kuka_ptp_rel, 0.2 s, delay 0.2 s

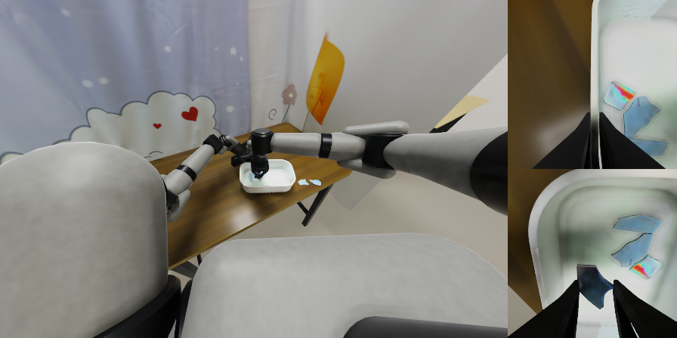R joints -56 15 -71 -98 -19 70 -75, 478 27 86, 1 -1 -100, 100 4 1, 29. L joints -29 24 -26 -83 -6 15 -73, 586 41 66, 1 -71 -71, -100 -1 0, 7. Torso joints 577. Base. Camera 66 56 549, 69 -1 -72, -3 -100 -1

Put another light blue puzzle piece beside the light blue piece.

R: GRIP(23.5)
L: GRIP(2.9)
